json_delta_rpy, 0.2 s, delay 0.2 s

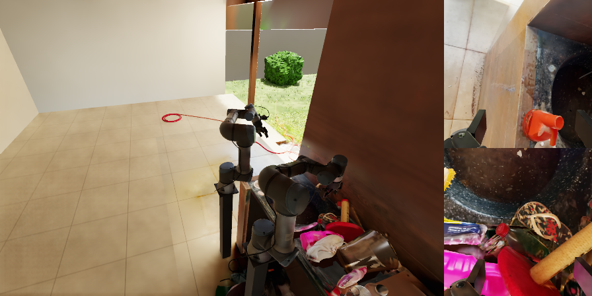R 483 -251 252, 14 9 -99, 99 8 14, 87. L 419 480 319, 42 -30 -86, 9 -93 37, 88. Camera -475 -993 1208, 28 81 -51, 95 -32 0

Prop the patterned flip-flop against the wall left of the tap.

{"right": {"position": {"x": 16.3, "y": 15.2, "z": -29.3}, "rotation": {"roll": -3.9, "pitch": 2.1, "yaw": 13.6}}}
